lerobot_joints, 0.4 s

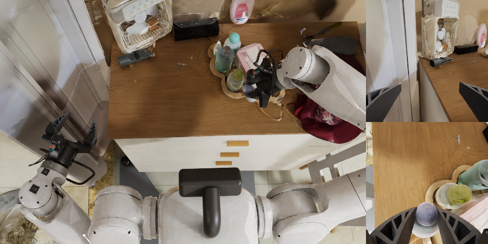R joints 59 -33 -58 -113 64 29 49, 386 -162 121, 15 42 -90, 99 -12 10, 26. L joints 120 -88 -155 -138 -18 39 -68, 295 359 117, 93 -27 -26, -28 -96 2, 90. Camera -16 60 1083, 29 -1 -96, -2 -100 1
{"right_j1.pos": 58.6, "right_j2.pos": -33.2, "right_j3.pos": -58.1, "right_j4.pos": -113.3, "right_j5.pos": 64.3, "right_j6.pos": 29.3, "right_j7.pos": 49.1, "right_grip.pos": 29, "left_j1.pos": 119.7, "left_j2.pos": -88.1, "left_j3.pos": -155.4, "left_j4.pos": -137.6, "left_j5.pos": -18.0, "left_j6.pos": 38.5, "left_j7.pos": -68.4, "left_grip.pos": 100}

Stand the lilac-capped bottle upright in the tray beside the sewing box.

{"right_j1.pos": 65.5, "right_j2.pos": -17.9, "right_j3.pos": -61.6, "right_j4.pos": -119.9, "right_j5.pos": 67.9, "right_j6.pos": 39.8, "right_j7.pos": 37.1, "right_grip.pos": 0, "left_j1.pos": 119.7, "left_j2.pos": -88.1, "left_j3.pos": -155.4, "left_j4.pos": -137.6, "left_j5.pos": -18.0, "left_j6.pos": 38.5, "left_j7.pos": -68.4, "left_grip.pos": 100}
